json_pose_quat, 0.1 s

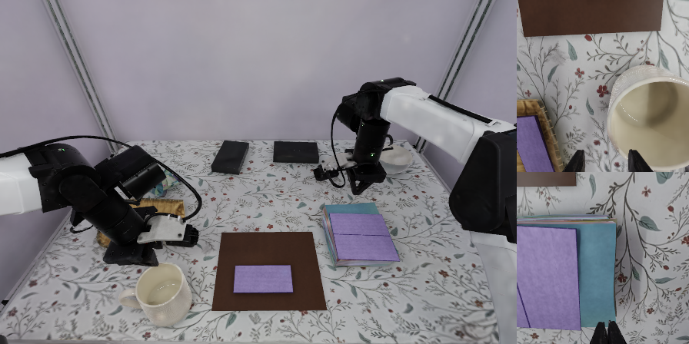R 403 -238 119, -3 -1 -100, 100 4 -3, 0. L 209 200 122, 13 -18 -98, -99 -2 -13, 30. Camera -81 -20 578, 77 4 -64, 4 -100 -1
{"right": {"position": [0.403, -0.238, 0.119], "rotation": [0.008, -0.692, -0.722, 0.014], "gripper": 0.000}, "left": {"position": [0.209, 0.200, 0.122], "rotation": [0.016, 0.707, -0.698, 0.110], "gripper": 0.030}}

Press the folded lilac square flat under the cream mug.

{"right": {"position": [0.406, -0.236, 0.123], "rotation": [0.004, -0.692, -0.722, 0.005]}, "left": {"gripper": 0.031}}
